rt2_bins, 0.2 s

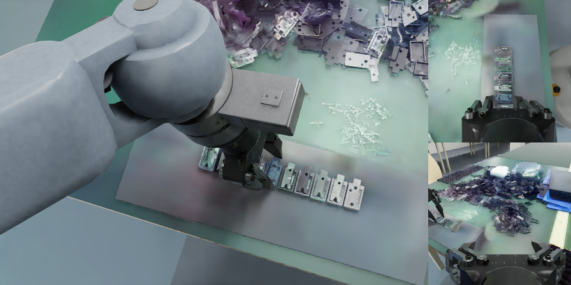R 300 -345 162, 79 19 -58, 23 -97 0, 103. L 470 -35 12, -8 -31 -95, -97 26 0, 37. Camera 309 -17 697, 27 8 -96, 3 -100 -7

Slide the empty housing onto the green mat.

0 128 128 128 128 128 128 0 128 128 132 127 128 128 176
